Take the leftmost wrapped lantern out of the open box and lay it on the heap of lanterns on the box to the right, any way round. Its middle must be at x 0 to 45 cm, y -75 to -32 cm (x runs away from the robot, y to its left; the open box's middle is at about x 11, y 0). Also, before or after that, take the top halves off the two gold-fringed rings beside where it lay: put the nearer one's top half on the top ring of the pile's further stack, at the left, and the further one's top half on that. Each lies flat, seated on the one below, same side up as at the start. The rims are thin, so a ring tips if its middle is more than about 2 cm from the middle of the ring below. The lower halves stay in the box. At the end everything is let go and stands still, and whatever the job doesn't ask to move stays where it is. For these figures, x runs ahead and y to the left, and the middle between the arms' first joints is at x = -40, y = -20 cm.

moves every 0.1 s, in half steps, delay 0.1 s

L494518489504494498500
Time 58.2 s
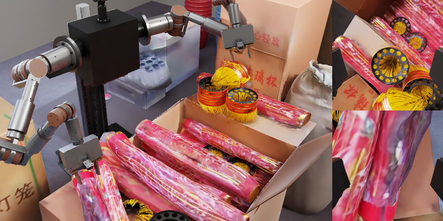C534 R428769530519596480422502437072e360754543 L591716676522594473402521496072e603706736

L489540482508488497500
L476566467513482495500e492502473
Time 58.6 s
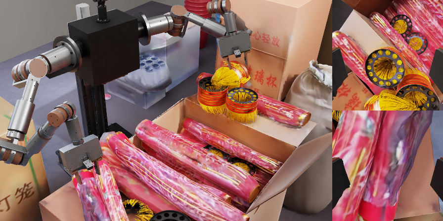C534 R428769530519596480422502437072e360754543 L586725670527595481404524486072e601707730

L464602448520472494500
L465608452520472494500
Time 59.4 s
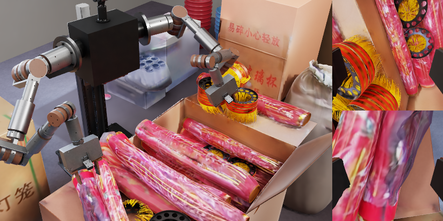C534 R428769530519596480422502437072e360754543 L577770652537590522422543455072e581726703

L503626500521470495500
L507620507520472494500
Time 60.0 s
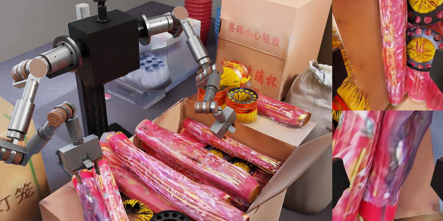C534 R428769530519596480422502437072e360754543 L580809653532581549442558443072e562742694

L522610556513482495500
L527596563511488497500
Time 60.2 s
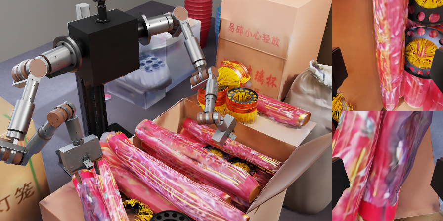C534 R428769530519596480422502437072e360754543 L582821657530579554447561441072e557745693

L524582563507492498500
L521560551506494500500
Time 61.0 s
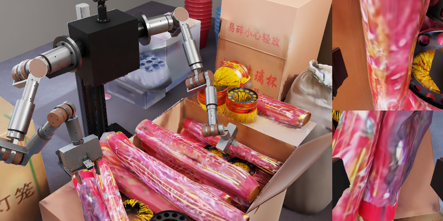C534 R428769530519596480422502437072e360754543 L587837667528576559451564441072e553751694

L503502508
L502502504
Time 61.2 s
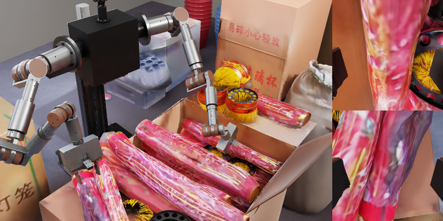C534 R428769530519596480422502437072e360754543 L587837668527576559451564441072e553751694

hold
hold
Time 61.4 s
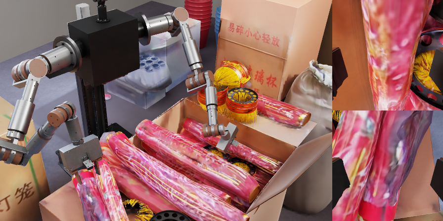C534 R428769530519596480422502437072e360754543 L587837668527576559451564441072e553751694

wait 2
L502516515
L505534529
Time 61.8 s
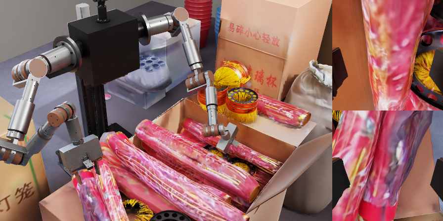C534 R428769530519596480422502437072e360754543 L587838668527576559451564441072e553752695

L510544542
L512544541
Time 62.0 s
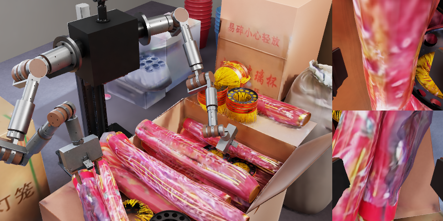C534 R428769530519596480422502437072e360754543 L588842672527576559451564441072e554754698

L510534528
L505518515
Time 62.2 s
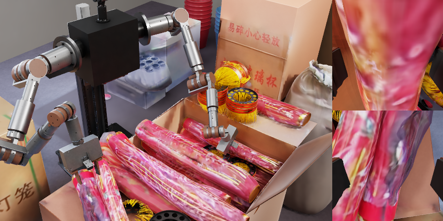C534 R428769530519596480422502437072e360754543 L589846676527576559451564441072e555757701

L503510511
L505510510
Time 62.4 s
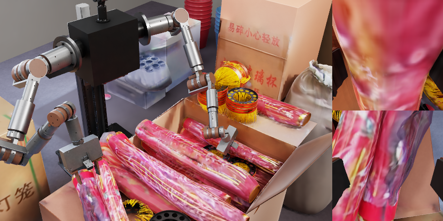C534 R428769530519596480422502437072e360754543 L589847677527576559451564441072e555758702

L502506504500500500460
L501502501500500500460
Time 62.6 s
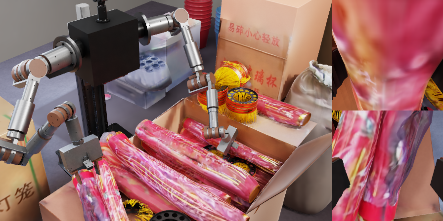C534 R428769530519596480422502437072e360754543 L590848677527576559451564441068e556758702

L501502501500500500460
L500500500500500500460
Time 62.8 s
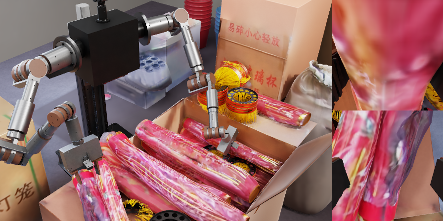C534 R428769530519596480422502437072e360754543 L590848677527576559451564441065e555758702

L499500501500500500460
L494486495
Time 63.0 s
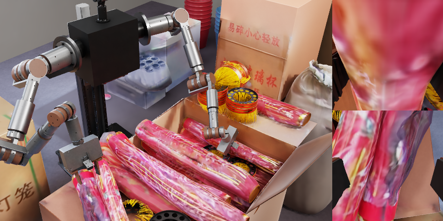C534 R428769530519596480422502437072e360754543 L590848677527576559451564441065e556758702

L488472486
L489470485
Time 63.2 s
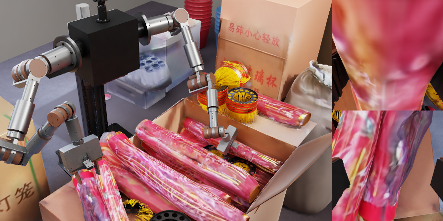C534 R428769530519596480422502437072e360754543 L589847677527576560451564441065e556758703

L491474486
L495486493e496504502
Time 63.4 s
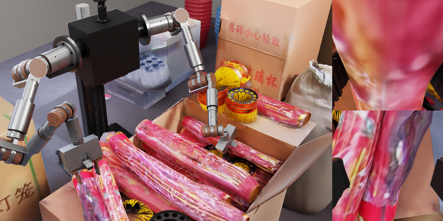C534 R428769530519596480422502437072e360754543 L587844676527576560450564441065e556758703

L500496497e494506503
hold
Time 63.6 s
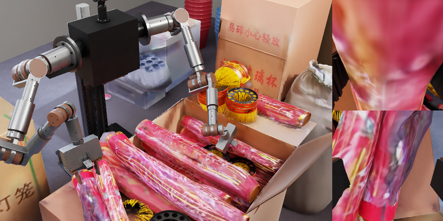C534 R428769530519596480422502437072e360754543 L588842675527576559451564441065e556758703

hold
hold
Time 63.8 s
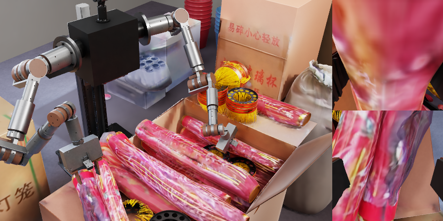C534 R428769530519596480422502437072e360754543 L588842675527576559451564441065e556759703

hold
R511480502 L491482489
R524460506503500497500 L482466478
R550434513504500493500e544448473 L469444460
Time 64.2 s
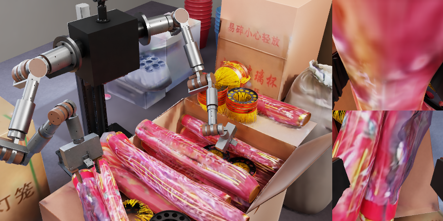C534 R429766530520596480422503437072e363752542 L587840674527575560451565441065e556758702

R567420518505500491500e558432469 L460426449
R583418522505498488500 L455414440496500502490
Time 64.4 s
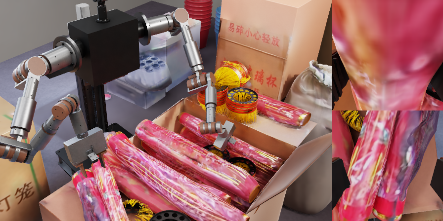C534 R435759532522596482422506437072e368747540 L583834670527575560451565442065e555756700

R598422530506498484500 L455410440494500503490
R608440539509498484500e579456502 L455404440492500506490
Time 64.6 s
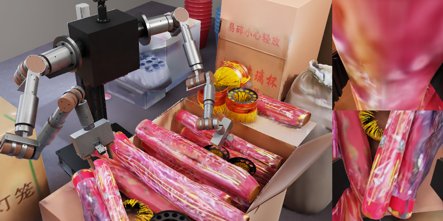C534 R444751535526595485423511437072e377741539 L578824664527576559451564441065e554753696

R612456543509498484500e568460506 L455404440490500507490
R611468545509498484500 L458402442486500509490
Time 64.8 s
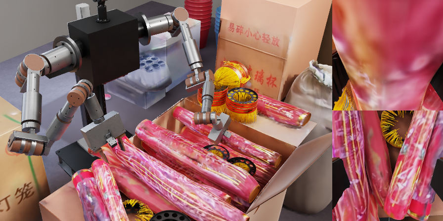C534 R456746539532594488424518438072e385737540 L573814658525578557449561439065e553749693

R614474548511498485500 L458400442484502512490
R615476549511498485500 L459402444482502513490e516446479
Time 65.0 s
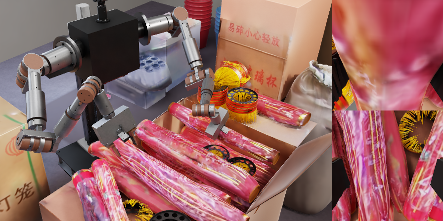C534 R467743543537592492426525438072e393735542 L569804652522582553447556436065e553744690

R615476549511498483500 L457402444481500515490e517440478
R611480548511498485500e561488534 L452406443477502519490
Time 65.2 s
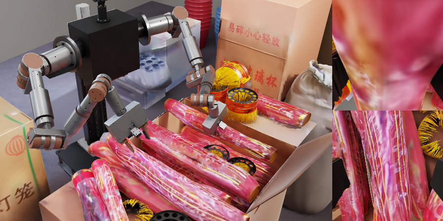C534 R480740548543590495427531439072e401734546 L563793646517587547443548433065e554739688

R615480549511498485500e562484538 L446408440474504522490
R613484552509498484500 L439414439470506527490
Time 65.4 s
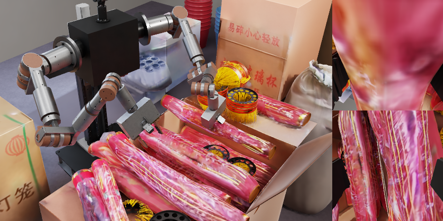C534 R492738553548588499430538440072e408733550 L559783640511591539440538429065e555734686

R613490555511500485500 L431420436466508531490
R610500558511500485500 L425426437463508534490e517472499
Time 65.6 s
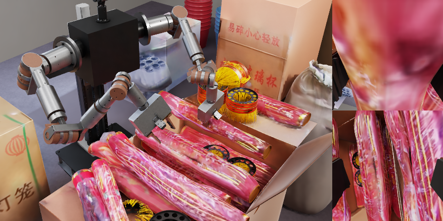C534 R505737559554584502432545441072e414732555 L552775633502596528435522428065e555731685

R609506562511498485500 L421432435462510536490e520478502
R605516566509498487500 L430440441463510534490
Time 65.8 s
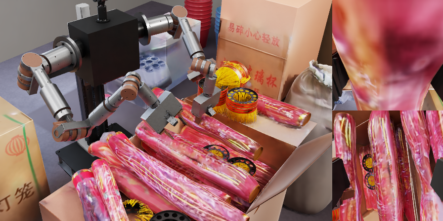C534 R517736564559581506435551443072e420732560 L542767626489598514430503428065e555729685

R601522568508498488500 L431446448465508533490
R591528567508498491500 L450462462476506524490
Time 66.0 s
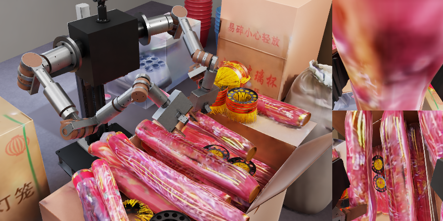C534 R528738571563577508438556445072e425733566 L535761620478597502429485431065e556729685

R582532562507498493500 L468476476485506516490
R559524546505498494500 L485488489493502507490
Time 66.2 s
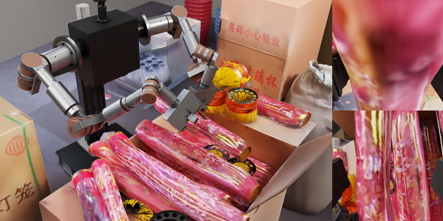C534 R537741578565575511440560446072e429733572 L531757616470595494429474435065e556729685

R537516531 L496498499
R516508515 Le511494502
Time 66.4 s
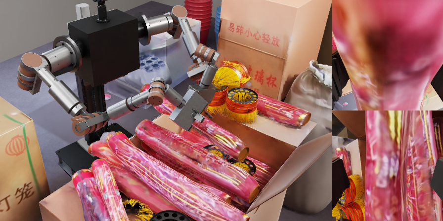C534 R543743582566574512442561447072e431733576 L530756616468594493429471436065e556730685

R503504506 Le511492502
hold
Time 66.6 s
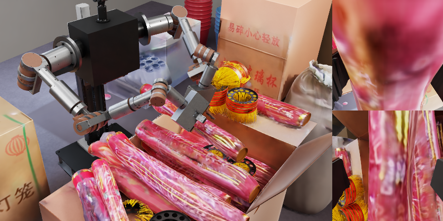C534 R544744583566574512441561447072e432733577 L529757616467594493429471436065e556729686

hold
hold
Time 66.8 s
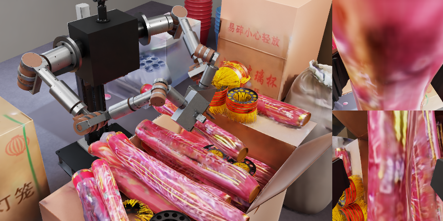C534 R544744583566574512441561447072e432733577 L529757616468594493429471436065e557729686

hold
R507514507
R515530514501500499500
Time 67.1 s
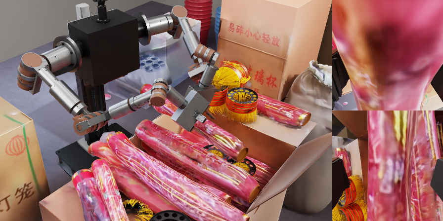C534 R544744583567574512442562447072e432734577 L529757616468594493429471436065e557729686

R521546522
R525558526
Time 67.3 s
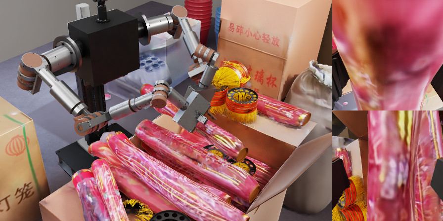C534 R546748585567573513442562447072e432735579 L529757616468594493429471436065e557729686

R522550526
R518538522
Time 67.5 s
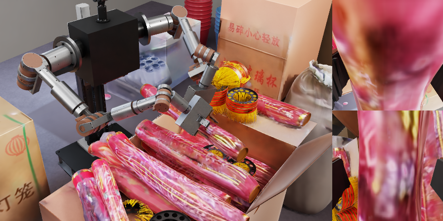C534 R549754587567573513442562447072e432737581 L529757616468594493429471436065e557729686

R513526515
R510520512
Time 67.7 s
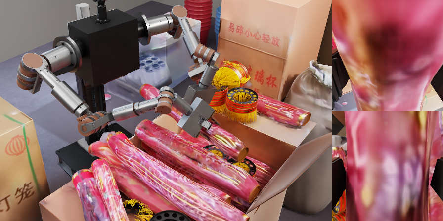C534 R551757589567573513442562447072e433738583 L529757616468594493429471435065e557729686

R506512505500500500460
R501502501500500500460
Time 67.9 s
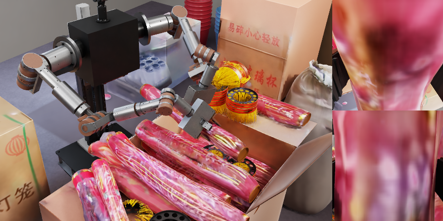C534 R552759590567573512442562447068e433738584 L529757616468594493429471435065e557729686

R500500500500500500460
R500500500500500500460
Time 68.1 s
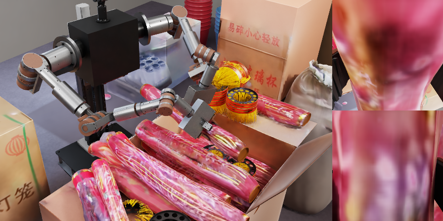C534 R552759590567573512442562447062e433738584 L529757616468594493429471435065e557729686

R500500500500500500460
R500500500500500500460
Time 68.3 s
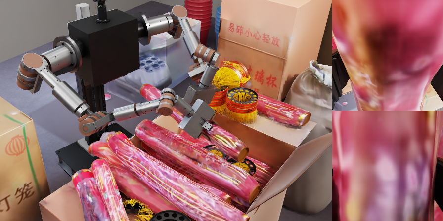C534 R552759590567573512442562447062e433738584 L529757616468594493429471435065e557729686

hold
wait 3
L500500500500500500514
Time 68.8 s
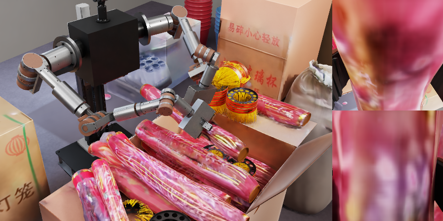C534 R552759590567573512442562447062e433738584 L529757616468594493429471435065e557729686

L500500500500500500508
L501500499500500500505
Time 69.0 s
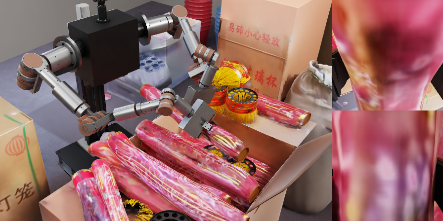C534 R552759590567573512442562446062e433738584 L529757616468594493429471436070e557729686

hold
hold
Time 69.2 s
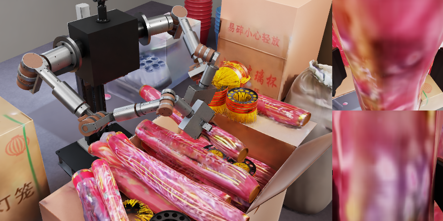C534 R552760590566574512442561446062e433739584 L529756616468594493429471436073e557729686

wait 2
L502476507
L505454515
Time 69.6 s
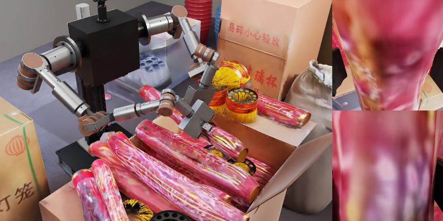C534 R552760590566574512442561446062e433739584 L529756616468594493429471436073e557729686

L528444529503500500500
L551442545506500500500
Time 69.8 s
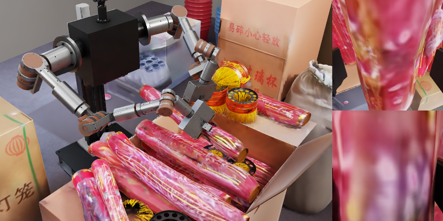C534 R552760590566574512442561446062e433739584 L530750618468594494429471436073e558726686

R489492482499500501490 L581482550511500500500
R479482461497500503490 L601524552517500499500
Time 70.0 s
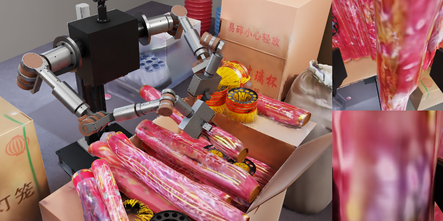C534 R551760590566574512442561446062e433738583 L537745623468595497428473436073e562724687

R465466432495500506490 L601550555520500499460e561498543
R452456413493500507490 L594562554517500499460e557504544
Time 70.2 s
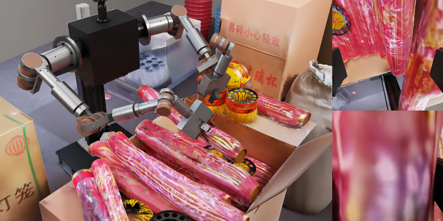C534 R548758585565575512441559445062e432737580 L547749629468595503428478434062e567723691

R448452397490502507490 L576586551517500499474
R445452395490502507490 L554604544517500499489
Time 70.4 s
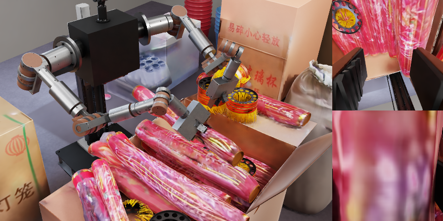C534 R543753575562577510439556444062e430734575 L557756635468594509428482433034e573724695

R444456392492500509490 L530616536514500499495
R444464389491500510490 L508622527511500500500
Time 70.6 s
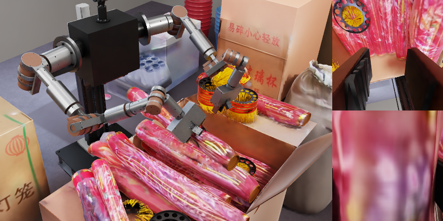C534 R537748564560580507437552442062e428730569 L561768638468594514427486433028e574729698

R443470388489502512490 L503626527513500501500
R443474388488502513490 L503626527513502501500
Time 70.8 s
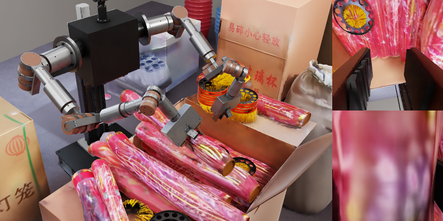C534 R531745553556583504435547440062e426725563 L562781641468593518428488432027e574735701

R443482385486500515490 L501624525511502500500
R444490386486500515490 L500620527511500500500
